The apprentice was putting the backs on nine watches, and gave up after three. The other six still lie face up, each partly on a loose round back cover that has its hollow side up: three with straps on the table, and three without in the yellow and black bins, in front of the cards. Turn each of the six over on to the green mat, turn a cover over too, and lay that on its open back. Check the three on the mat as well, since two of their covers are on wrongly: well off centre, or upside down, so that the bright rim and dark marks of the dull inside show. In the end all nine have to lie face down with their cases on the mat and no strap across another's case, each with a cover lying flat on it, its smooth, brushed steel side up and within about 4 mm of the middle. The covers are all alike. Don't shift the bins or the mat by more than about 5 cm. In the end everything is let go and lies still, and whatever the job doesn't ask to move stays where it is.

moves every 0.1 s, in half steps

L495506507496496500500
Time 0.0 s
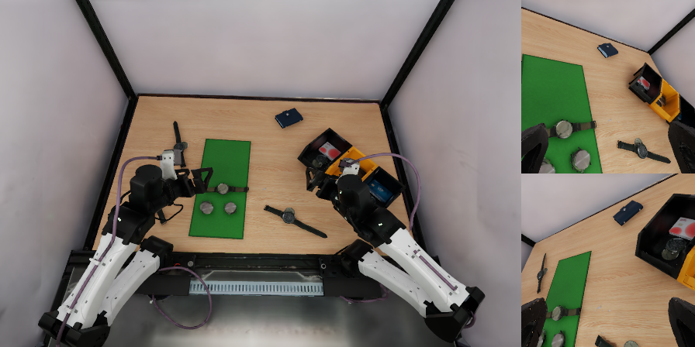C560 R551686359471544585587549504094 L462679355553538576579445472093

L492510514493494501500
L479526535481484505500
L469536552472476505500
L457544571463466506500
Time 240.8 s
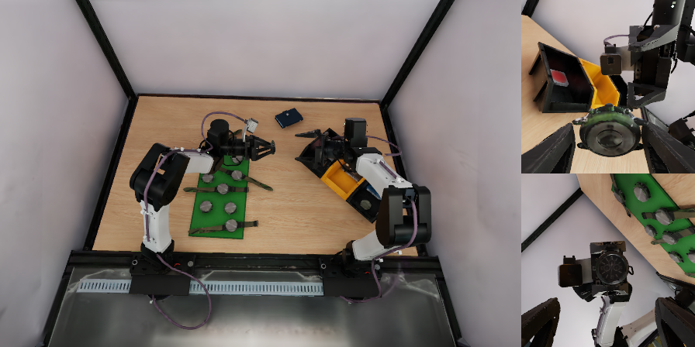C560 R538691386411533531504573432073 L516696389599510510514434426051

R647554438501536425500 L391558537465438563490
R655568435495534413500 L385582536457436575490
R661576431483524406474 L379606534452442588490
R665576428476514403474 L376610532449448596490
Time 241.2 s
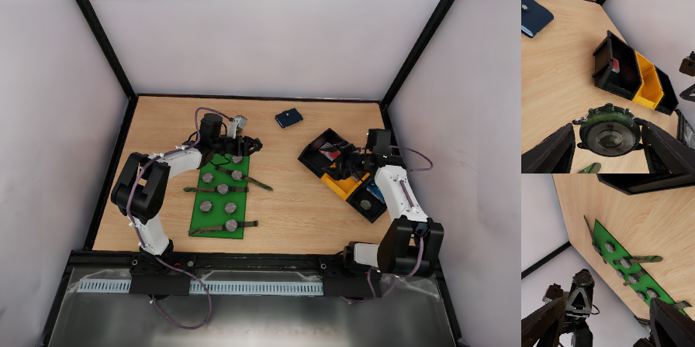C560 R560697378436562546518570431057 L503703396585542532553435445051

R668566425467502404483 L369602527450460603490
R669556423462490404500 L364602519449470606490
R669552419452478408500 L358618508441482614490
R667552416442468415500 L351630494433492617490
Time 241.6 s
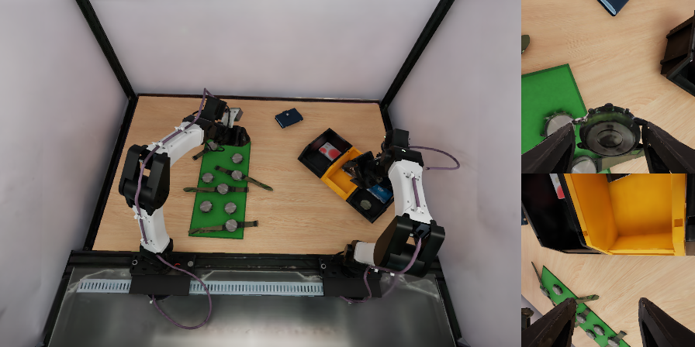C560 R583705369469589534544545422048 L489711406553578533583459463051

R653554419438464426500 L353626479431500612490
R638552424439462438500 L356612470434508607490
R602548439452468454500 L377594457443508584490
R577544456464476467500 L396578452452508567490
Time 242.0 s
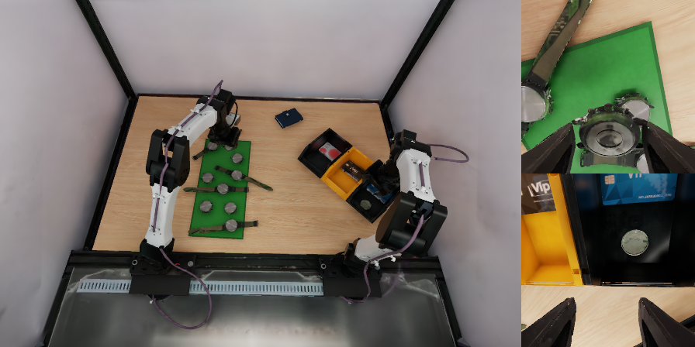C560 R601713360492599508563511423048 L476728410515598511594490467051

R548532473479484478500 L420554447465506546490
R531528483486492487500 L441530456477502529490
R519522486490496494500 L457510467486500518490
R515516491492498494500 L466502473488498512490
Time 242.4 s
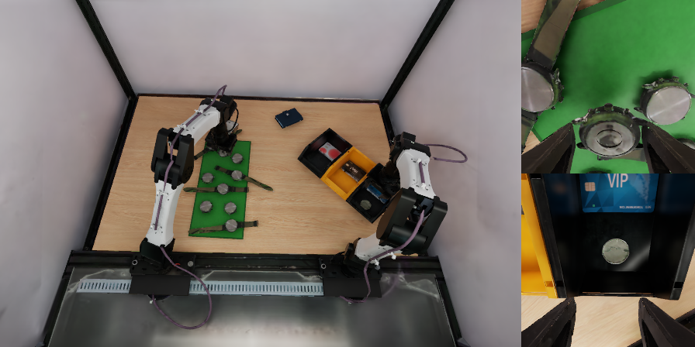C560 R604716359498600503568504427048 L471733407504600504593498464051

R514512493493500497500 L469504472486498512490
R512510492493502497500 L469502472487498510490
R510510491492502499500 L470502472487498510490
R510510491492502499500 L470502472487496510490
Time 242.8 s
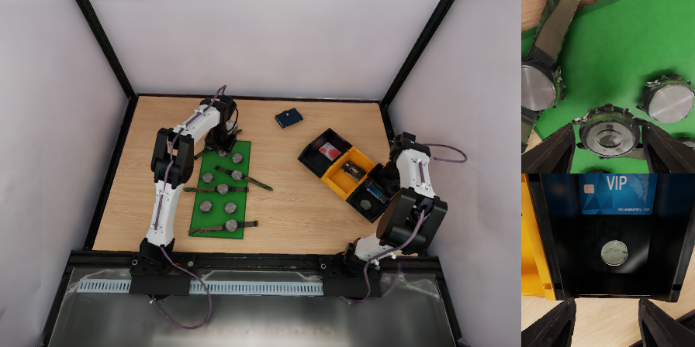C560 R605716359498600502568503427048 L470733407503600503593498464051

R510510491492502499500 L474502474487496510490
R508506492 L481502479491498507490
R502500494 L489502485494498504490
L497502492
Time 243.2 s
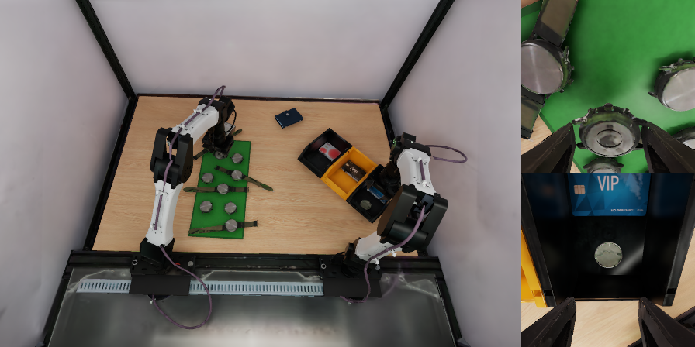C560 R606717358499600500567500426048 L467733404499600499594500465051

L500502496
hold
hold
hold
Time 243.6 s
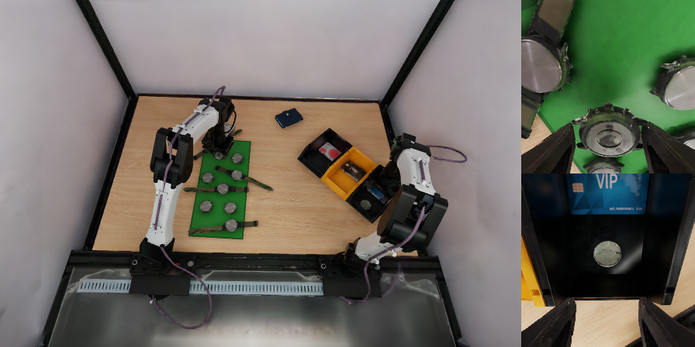C560 R606717357499600499568500426048 L467733404499600498594500465051

hold
L502496501
hold
L502496501
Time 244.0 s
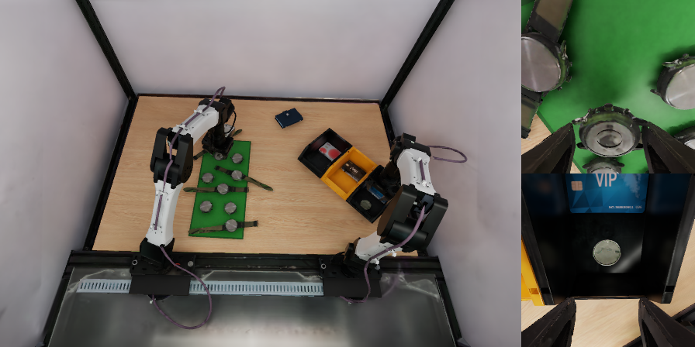C560 R606717357499600498568500426048 L467734403499600497594500465051

L501494503
L501494503
L501494503
L501494503
L503494503
L501494503
L501494503
R501504503 L501498503
R501510503 L501502503
R501526503 L501512503
R501542503 L501522503
R500564500 L500530504
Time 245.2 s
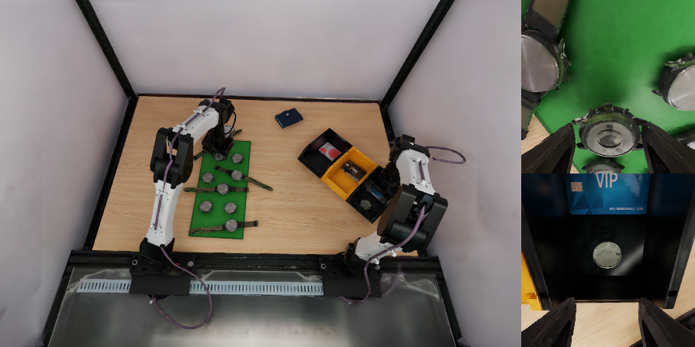C560 R606720357499600499568500426048 L467735403498600497594500465051

R502576501502498501500 L502534505
R502578505 L502532510
R505574509 L501532507
R506564511 L501528507
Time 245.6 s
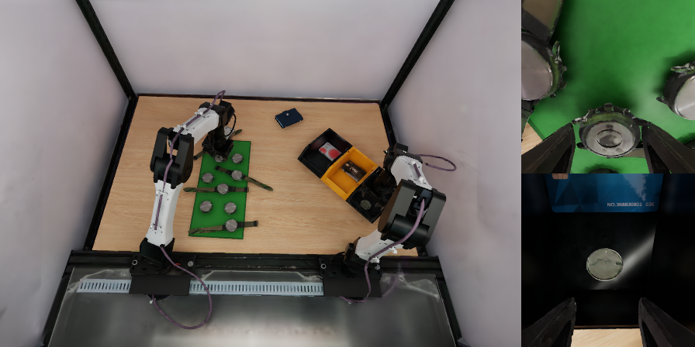C560 R605729356498600498568499426048 L467737403499600498594500465051

R504558510 L500526504
R503552508 L500520504
R502548505 L500518504
R502542505 L499518502
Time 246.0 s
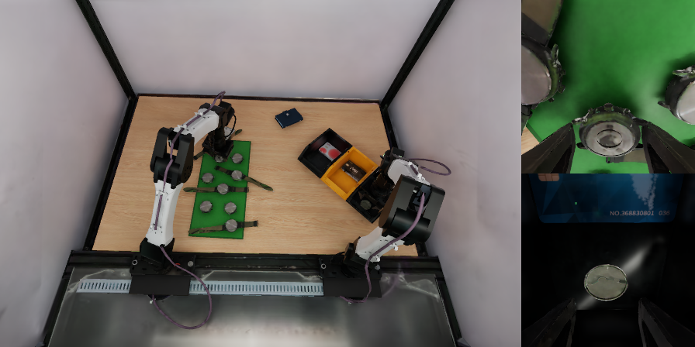C560 R606736357499600499568500427048 L467738404499600499594500465051

R500538504 L499518502
R501532503 L499518502
R500530500 L500516500
R499524497 L498514499
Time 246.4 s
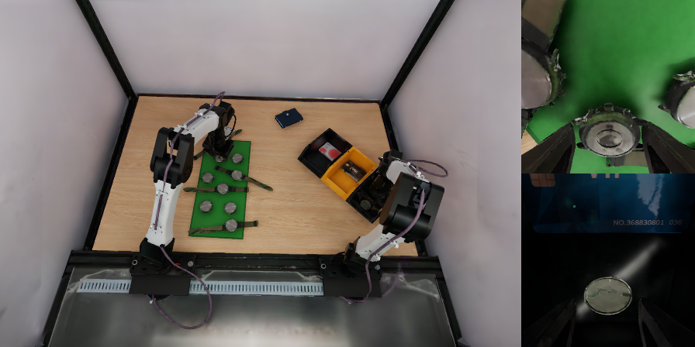C560 R606739358499600500568500427048 L467738404500600500594500465051

R497522497 L499514497
R498518495 L497514497
R498516495 L499508497
R497516492
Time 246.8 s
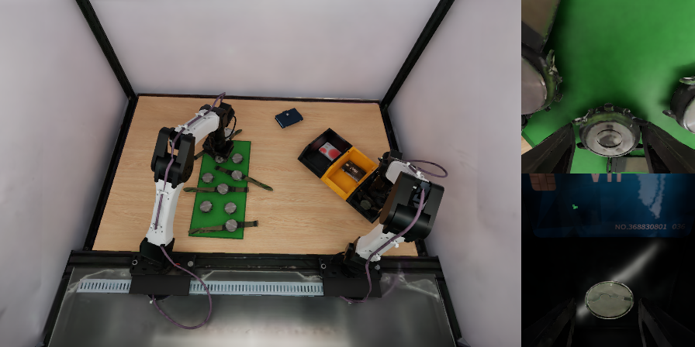C560 R606739358500600501568501427048 L467740404499600499594500465051

R497516492
R497514492
R499508497
hold
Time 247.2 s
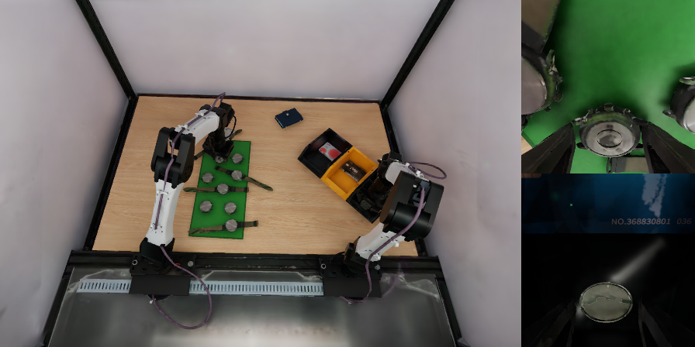C560 R606741357499600500568500427048 L467740404499600499594500465051

hold
hold
R499502502500500500484 L498500499499500502514
R499502502500500500484 L498500499499500502514
R500500500500500500489 L500500500500500500512
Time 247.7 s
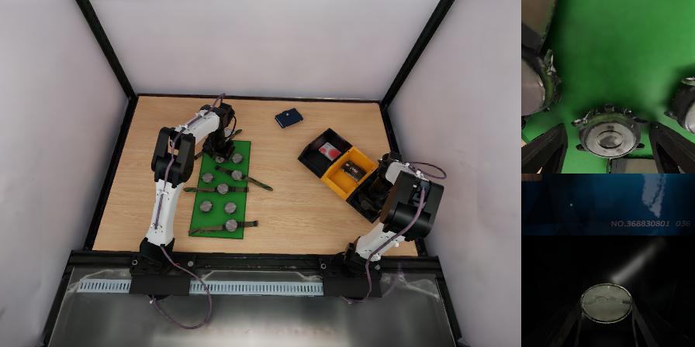C560 R606741357499600500568500427039 L467740404499600498594500465063

R498500499500500500494
R498500499500500500494
R498500499500500500494
R498496499500500500504 L500494500
R498492499 L500492500
R498480499 L500484500
R498466499 L500476500
R498442499 L500460500
R500418500 L504444502503500497500
R502386505 L511424500511498483500
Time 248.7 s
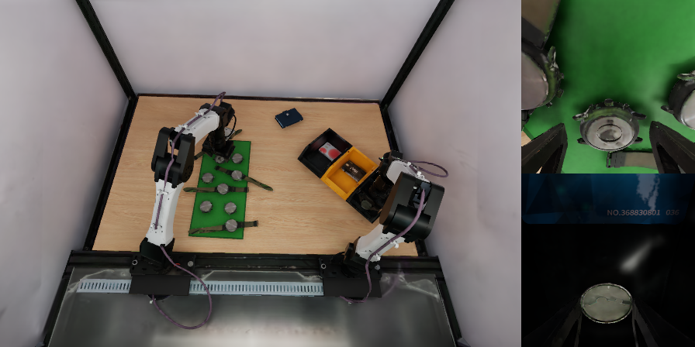C560 R606736357499600498568500427039 L467739404499600497594500466064

R504370506 L518412494519496471500
R488368502507502503500 L532396485532496449500
R476372496508502506500 L547380487547494429500
R437390500523506516500 L565376495561498411500
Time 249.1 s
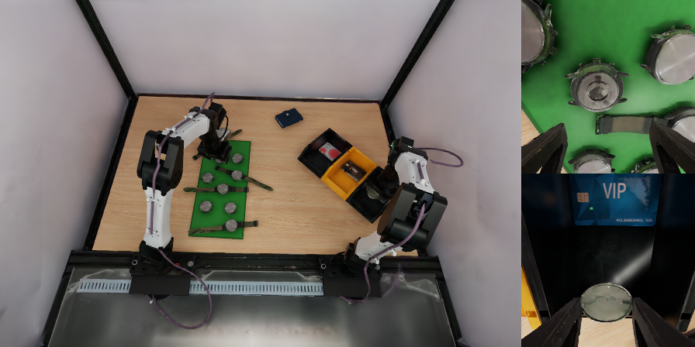C560 R606720360499600504568504427039 L467732397516599504594486469064

R408404511537510524500 L579378507569500403500
R367422529555512538500 L587382515572510400512
R340436539565514551500 L591382516575518399512
R328450549568512565500 L591372515578528403508
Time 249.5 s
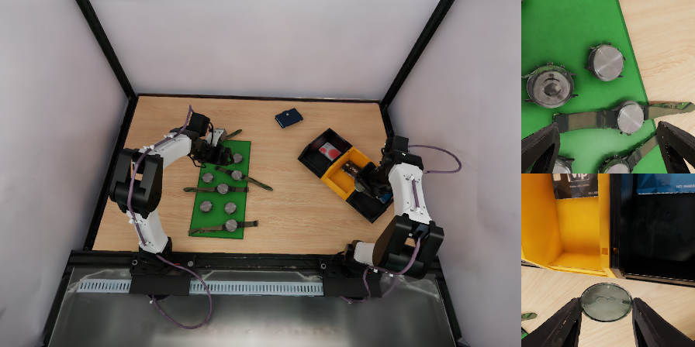C560 R588711362485595528565531430039 L475725392553581525583458463075

R328446564569508574500 L589362511581536404500
R329438578565500584500 L586350506585546410500
R327430581561490588500 L583342498588554415500
R324422582555478592500 L577340487589564422500
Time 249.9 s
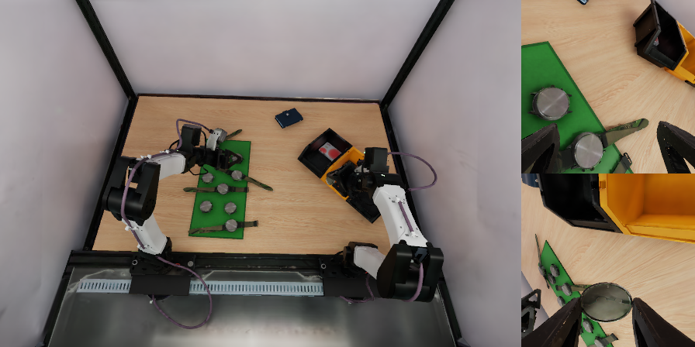C560 R564710368454574549549567444039 L485715392582547533556444439075

R323414582551468595500 L571342476590570429500
R321404579545458595500 L569362466586574441500
R321400575539448592500 L562386455579574451500
R322392568533438586500 L559404453567562463500
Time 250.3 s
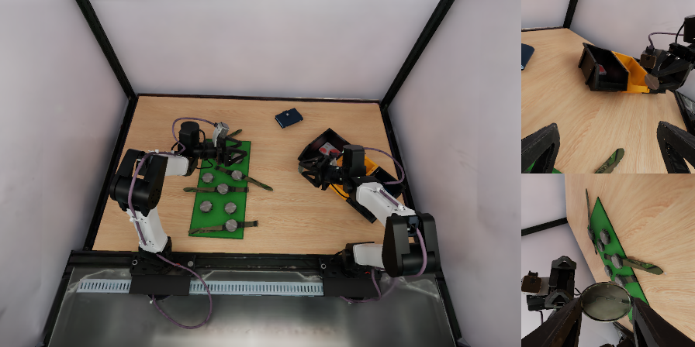C560 R539708378422544544525587458039 L493703391598514518522456413075

R323384560533428581500 L556408459560552471500
R335378552531426571500 L553418468548536479500
R348368547536428565500 L544434473537526485500
R389374527533442551500 L528454479525516491500
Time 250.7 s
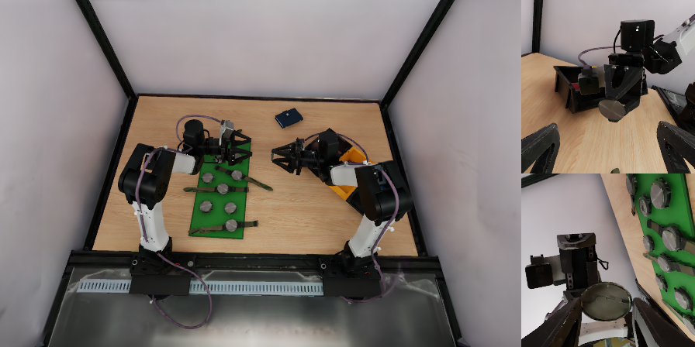C560 R514703388403515518508594467039 L499696389600503504505469405075

R420392510528454538500 L519464486518510494500
R458416496520470524500 L515468489515508495500
R476432494517480516500 L513468490515508495500
R485448494513488510500 L513468490515508495500
